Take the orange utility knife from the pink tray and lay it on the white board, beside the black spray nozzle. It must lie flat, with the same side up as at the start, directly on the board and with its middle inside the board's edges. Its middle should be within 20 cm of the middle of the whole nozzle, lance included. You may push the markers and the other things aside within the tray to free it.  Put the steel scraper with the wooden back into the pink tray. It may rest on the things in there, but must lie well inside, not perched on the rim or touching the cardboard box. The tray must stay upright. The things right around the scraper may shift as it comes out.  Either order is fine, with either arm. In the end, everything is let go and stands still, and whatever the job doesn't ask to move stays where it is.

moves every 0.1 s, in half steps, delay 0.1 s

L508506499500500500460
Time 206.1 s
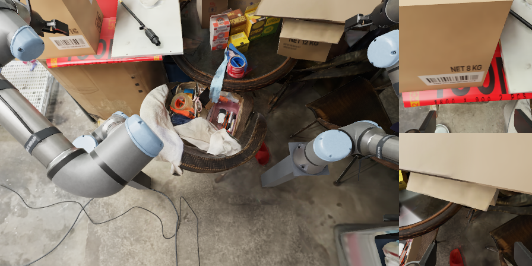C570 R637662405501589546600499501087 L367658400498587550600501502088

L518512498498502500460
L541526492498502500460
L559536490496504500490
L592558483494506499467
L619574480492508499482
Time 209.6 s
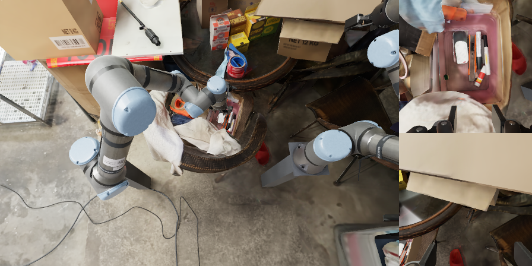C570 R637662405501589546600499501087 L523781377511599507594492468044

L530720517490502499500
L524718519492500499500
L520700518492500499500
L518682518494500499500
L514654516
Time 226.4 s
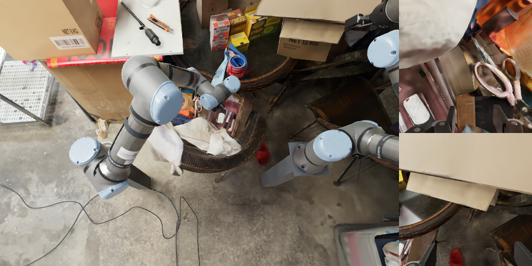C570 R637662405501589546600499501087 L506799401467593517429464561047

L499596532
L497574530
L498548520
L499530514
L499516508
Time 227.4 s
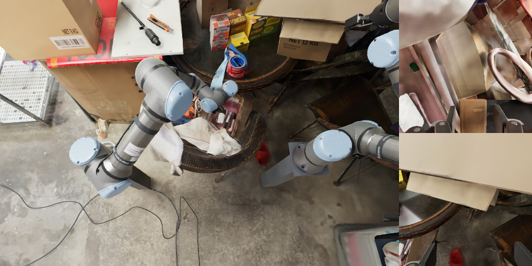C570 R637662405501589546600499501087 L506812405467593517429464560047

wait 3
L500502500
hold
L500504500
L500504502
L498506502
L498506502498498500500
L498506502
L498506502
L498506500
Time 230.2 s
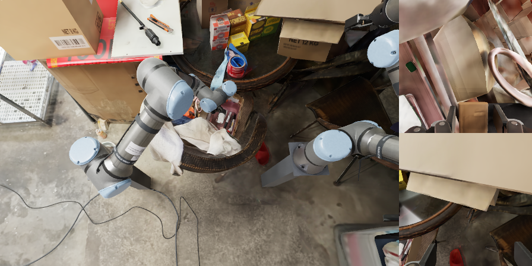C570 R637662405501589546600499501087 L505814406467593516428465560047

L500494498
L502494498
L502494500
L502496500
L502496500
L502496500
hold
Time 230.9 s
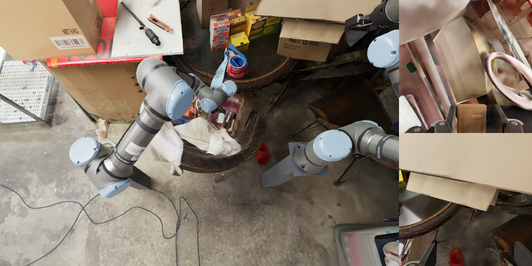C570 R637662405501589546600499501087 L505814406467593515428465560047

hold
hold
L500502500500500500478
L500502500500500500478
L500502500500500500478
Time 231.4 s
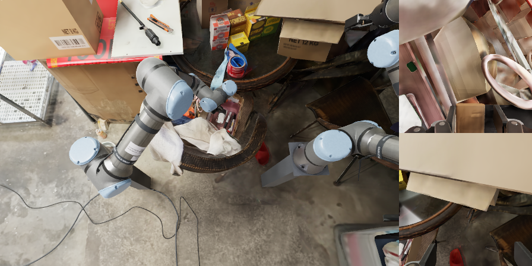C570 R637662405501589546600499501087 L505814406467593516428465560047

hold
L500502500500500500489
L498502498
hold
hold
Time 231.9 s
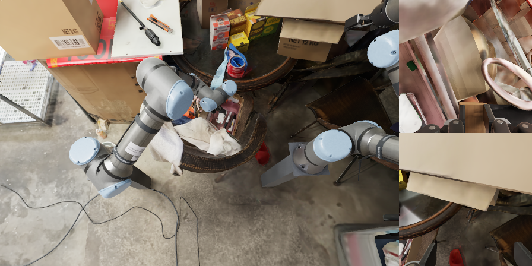C570 R637662405501589546600499501087 L505813406468593516428465560025

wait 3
L498498498500500500522
L500494498500500500522
L500492496500500500522
L501490494500500500522
L501488492500500500511
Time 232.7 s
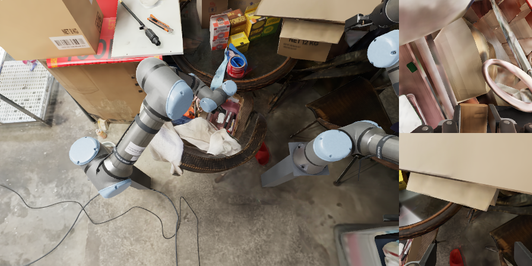C570 R637662405501589546600499501087 L505813406467593516428465560047

L503486490
L501488492
L502490496
L502492498
L502494500
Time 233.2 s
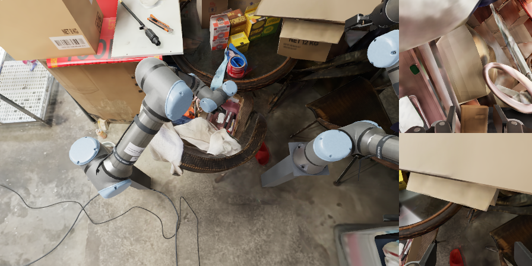C570 R637662405501589546600499501087 L505812404467593515428465560047

L502496500
L502496500
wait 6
L500502502
L500504502500502502500
L500504504
L500506504
L500508504500504500500
L498510504
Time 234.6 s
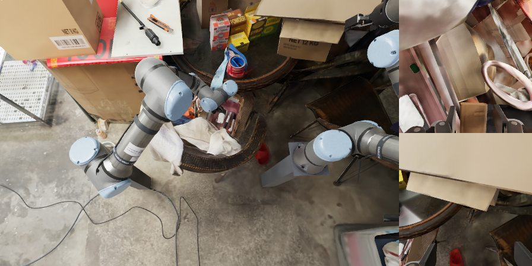C570 R637662405501589546600499501087 L505812405467593516429465560047

L498510504
L498510504500504500500
L498510504
L498510504
L498510504
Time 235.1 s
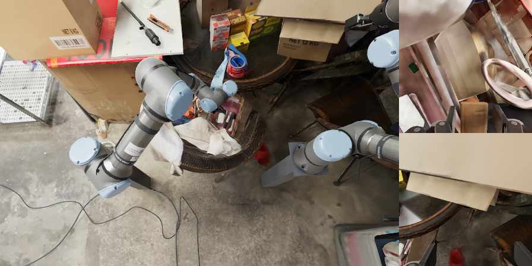C570 R637662405501589546600499501087 L506812405468593517429465562047

L498510504500502502500
L498510504
L496510504
L496510502
L496510502
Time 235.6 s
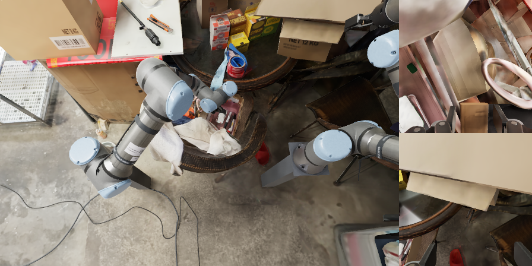C570 R637662405501589546600499501087 L505813406467593517430464562047

L496510502
L496510502
L496510502
L496510502
L496510502
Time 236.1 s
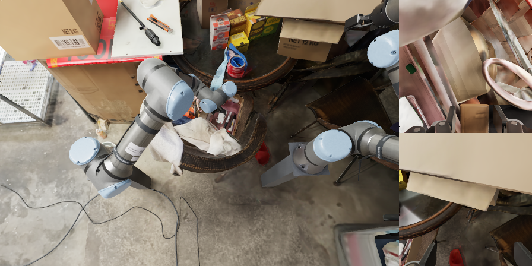C570 R637662405501589546600499501087 L505814406468593517430464562047

L496510502
L496510502
L496510502
L494510501
L500500500
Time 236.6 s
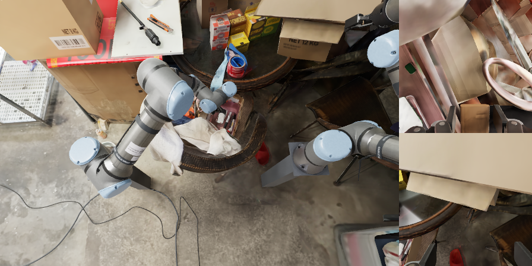C570 R637662405501589546600499501087 L505815406468593517430464562047

hold
L500498500
hold
hold
hold
hold
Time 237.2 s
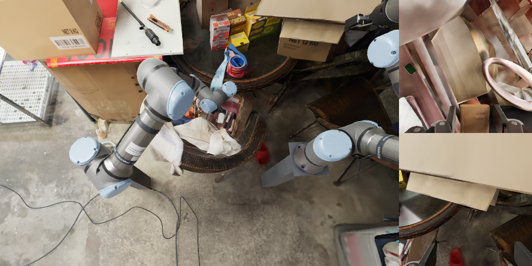C570 R637662405501589546600499501087 L505815406467593517430464562047

hold
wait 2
L502500500500500498478
L500500500500500498478
L500500500500500498478
hold
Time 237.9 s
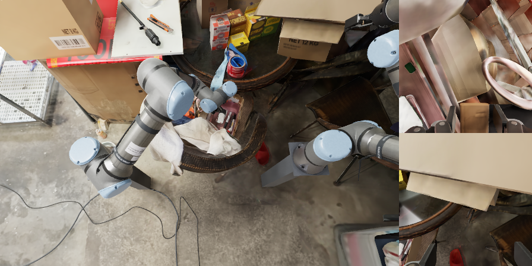C570 R637662405501589546600499501087 L505814406468593517430464562036

L498500498500500500488
L498500500500500500490
L498500500500500500490
L500500500500500500490
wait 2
L506500497501502492490
L515498493504504484490
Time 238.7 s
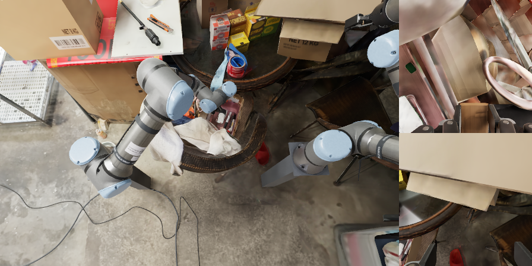C570 R637662405501589546600499501087 L505814406468593517430465562034

L526498487505506472490
L536500482504506462490
L545502475500504464490
L552504467495502467490
L561504458489492471490
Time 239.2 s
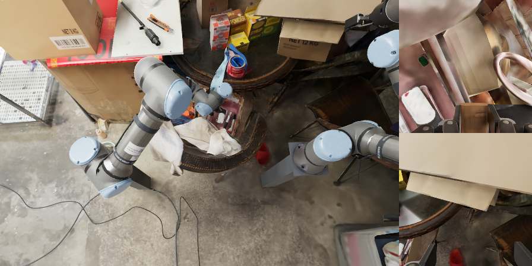C570 R637662405501589546600499501087 L510814404484597519427475563034

L570506449485482474490
L576504442482472476490
L579504434482468478490
L580504432484466480490
L578506430486464484490
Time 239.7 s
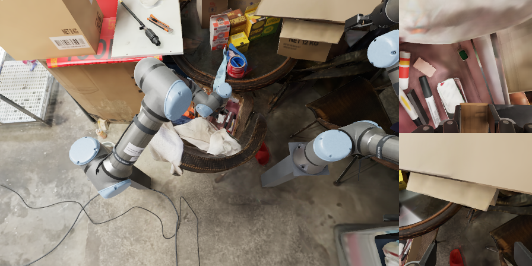C570 R637662405501589546600499501087 L521815396495599510418490556034

L578510430488464485490
L578514430488462485490
L565534440487468487490
L549556451487476487490
L534576467487484489490
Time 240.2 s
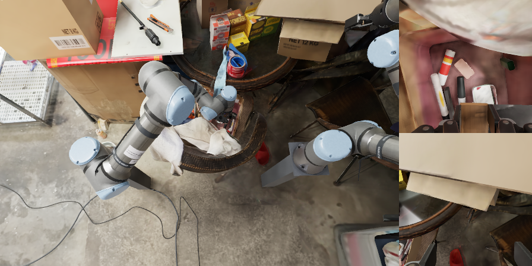C570 R637662405501589546600499501087 L532817386502600503408500540034

L518590480489490489490
L509592489491494491490
L503590494491496493490
L500580498494498495490
L500572500
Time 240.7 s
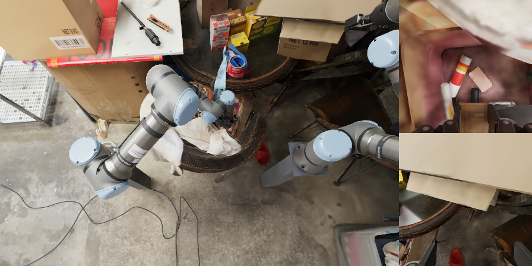C570 R637662405501589546600499501087 L534830383507600498407507536034

L498560502
L498552502
L498536502
L498524500
L500516500
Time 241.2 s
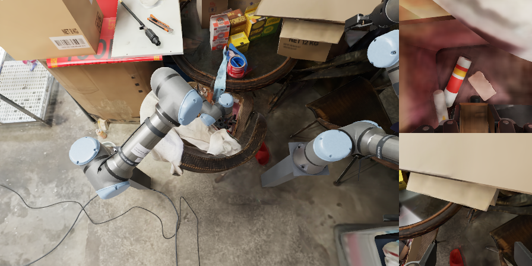C570 R637662405501589546600499501087 L534837384507600497407508536034

L500510500
L500506500
L500504500
hold
hold
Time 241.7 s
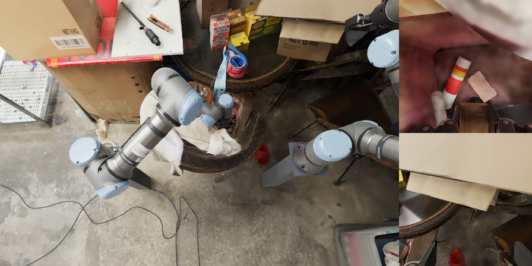C570 R637662405501589546600499501087 L534838384507600497407508536034

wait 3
L500498500500500500514
L500496500500500500507
L500486500500500500507
L500478500500500500507
L500452502
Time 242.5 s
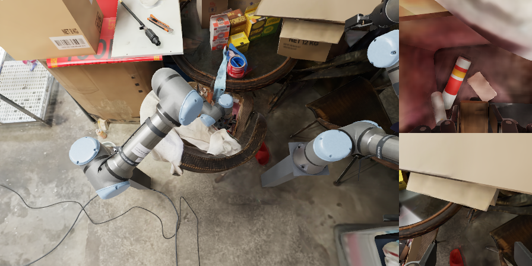C570 R637662405501589546600499501087 L534838384507600497407508536043

L500428502
L498404504500498502500
L498384502502498502500
L496362502504498502500
L494344499506500503500
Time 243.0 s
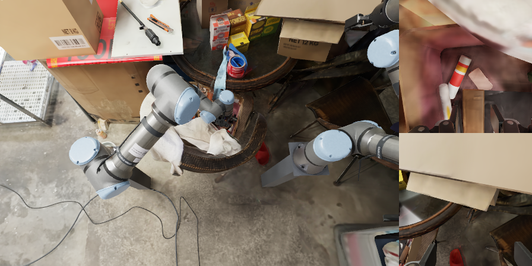C570 R637662405501589546600499501087 L533825384507600497407507535041

L492332497508500503500
L492324495510500503500
L492338495510500503500
L493354493508500503500
L494386495506500503500
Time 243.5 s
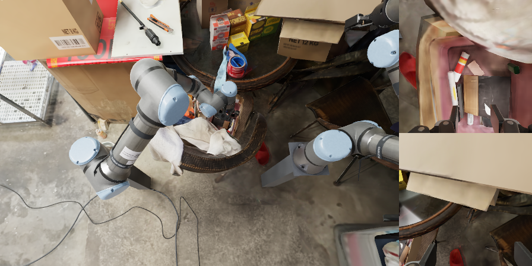C570 R637662405501589546600499501087 L533801384505600502407504535041

L494414495
L496444496
L496466498
L498480498
L498490498
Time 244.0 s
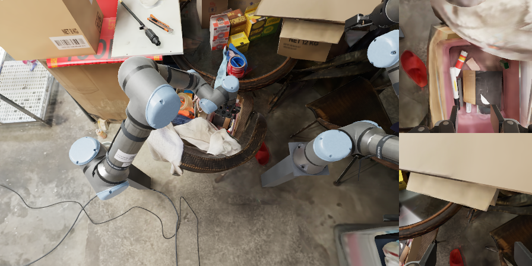C570 R637662405501589546600499501087 L532791384505600503407503536041

L500494498
L500496498
hold
hold
hold
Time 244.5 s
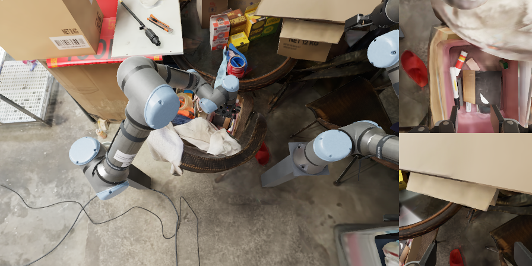C570 R637662405501589546600499501087 L532790383504600503407503536041

hold
hold
hold
hold
hold
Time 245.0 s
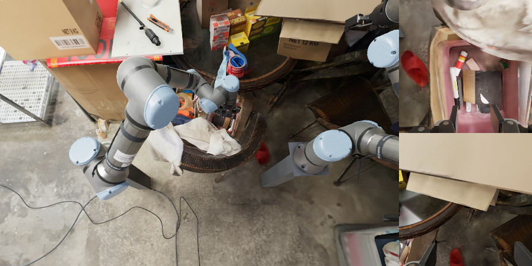C570 R637662405501589546600499501087 L532790383504600503407503536041

hold
hold
hold
hold
hold
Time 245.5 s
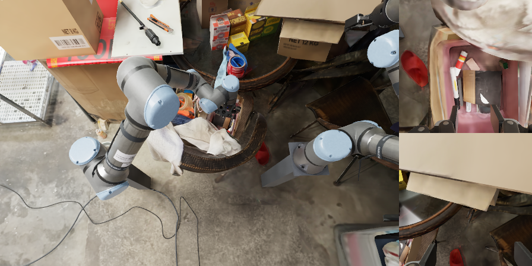C570 R637662405501589546600499501087 L532790383504600503407503536041

hold
hold
hold
hold
hold
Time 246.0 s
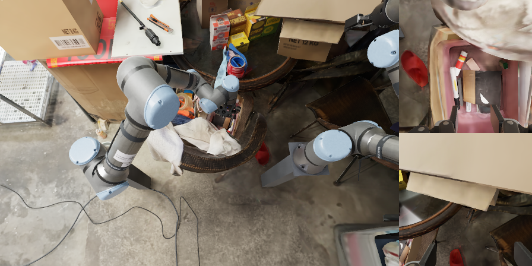C570 R637662405501589546600499501087 L532790383504600503407503536041

done
